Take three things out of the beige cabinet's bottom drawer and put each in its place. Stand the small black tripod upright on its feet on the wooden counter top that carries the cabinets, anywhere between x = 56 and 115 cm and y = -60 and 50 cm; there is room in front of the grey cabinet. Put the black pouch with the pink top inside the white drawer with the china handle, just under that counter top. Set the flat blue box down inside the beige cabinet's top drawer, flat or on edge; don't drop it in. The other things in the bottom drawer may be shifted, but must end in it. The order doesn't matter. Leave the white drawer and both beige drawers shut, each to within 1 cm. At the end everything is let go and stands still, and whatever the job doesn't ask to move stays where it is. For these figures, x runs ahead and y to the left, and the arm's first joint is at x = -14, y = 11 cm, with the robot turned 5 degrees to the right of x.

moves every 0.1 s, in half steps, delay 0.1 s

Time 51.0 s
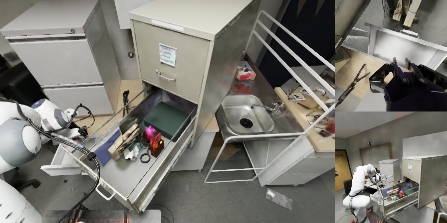C549 R370716388517598507406519471037e395583294

R514410561488530535534
R530400554493530526531
R540390549497532517522
R554380539501532510514
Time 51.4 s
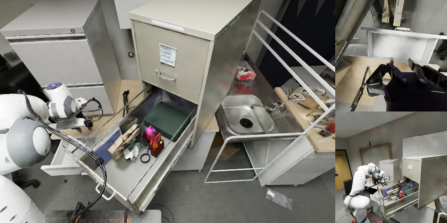C549 R375704396504600500401504489061e400581295

R563372531501534506505
R574366525502538504500
R582364524502540504500
R585364523502540504500
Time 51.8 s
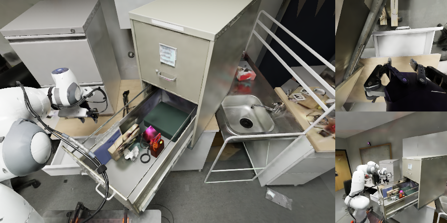C549 R386687400502600499400502506071e405578290

R585364523502540504500
R584366525502540504500
R583366526502540504500
R584370525502540504500
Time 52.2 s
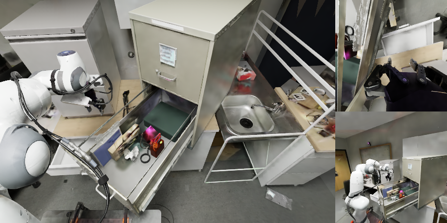C549 R401668401502600499404502527071e409575286

R584374525502540504500
R588386518502538504500
R592396511502538504500
R589418505502528504500
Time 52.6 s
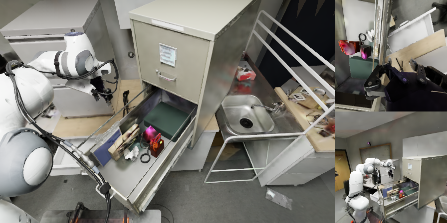C549 R416651402502600499411502546071e412574284

R585436497502518504500
R573450494504510505500
R570462487504504505500
R571470481
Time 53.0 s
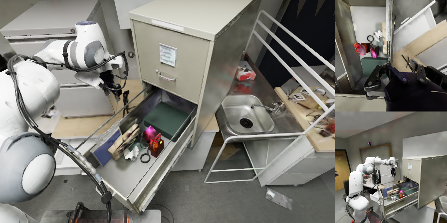C549 R431642400502600499417502556071e415573282

R574474476502496504500
R579480469502496504500
R579484465502494504500
R580490460504494505500
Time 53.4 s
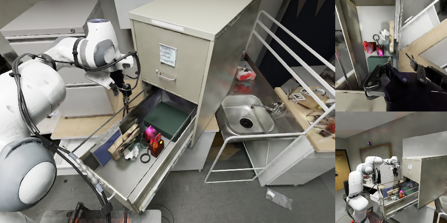C549 R444639396502600498418503557071e417573280

R557492470504494505500
R558496468504494505500
R560500469505494503500
R565502468505494503500
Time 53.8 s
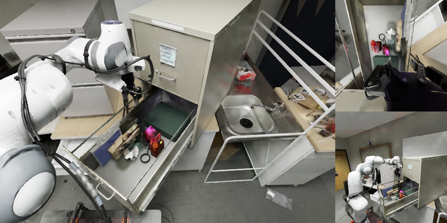C549 R455639391501600498418502557071e420572278

R570520476505494503500
R570534483506494502500
R557538496508494503500
R543544506509494501500
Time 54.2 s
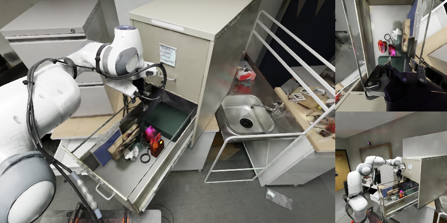C549 R466642385501600496418503557071e421572276

R533544516509494501500
R527542522509494501500
R523536524509494501500
R522530526509494501500
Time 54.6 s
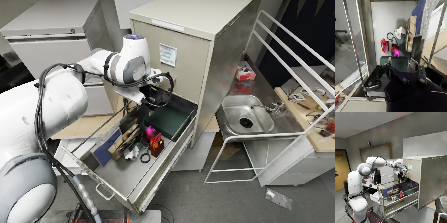C549 R471648383500600496418503557071e422572277

R520524524509494501500
R517520525509494501500
R517518525509494501500
R517518525509496501500
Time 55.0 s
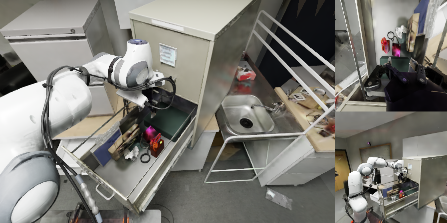C549 R473652383500600496418503557071e423572278

R517518525509496501500
R516514524509496501500
R513508525509494501500
R509504523509494501500
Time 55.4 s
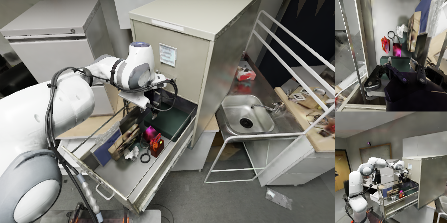C549 R474655383500600496418503557071e423573279

R508500524510494499500
R507500523510496499500
R507500523510496499500
R505500518507496500500
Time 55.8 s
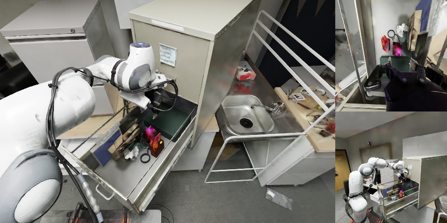C549 R475655384500600497417502556071e423573279

R504502512
R503502507
hold
hold
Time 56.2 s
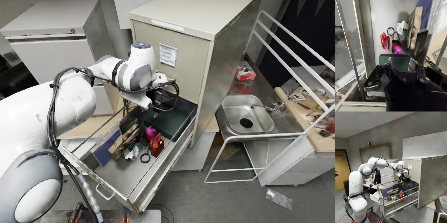C549 R476655386500600500417500555071e423573279

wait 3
R499528502
R501558503
R499558502
R501574503
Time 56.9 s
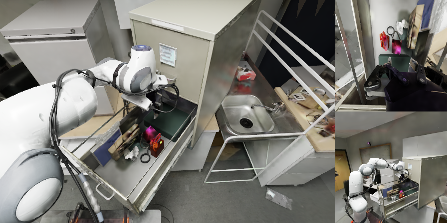C549 R476659387500600500417500555071e424573280

R501580503
R502586504
R503592502
R505596503
